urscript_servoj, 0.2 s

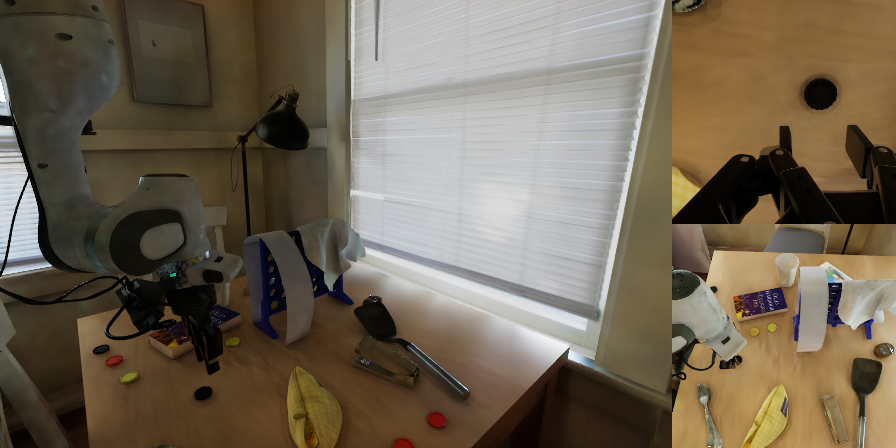R joints -7 13 7 -158 -25 176 28, 400 39 76, 9 0 -100, 6 100 1, 45. Camera 181 -517 461, 69 69 -23, 70 -71 -1
servoj([-0.1280, 0.2258, 0.1264, -2.7491, -0.4307, 3.0729, 0.4939])
rq_move(124)

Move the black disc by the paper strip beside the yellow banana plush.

servoj([0.1697, 0.2775, -0.1463, -2.7703, -0.6000, 3.1714, 0.7566])
rq_move(126)
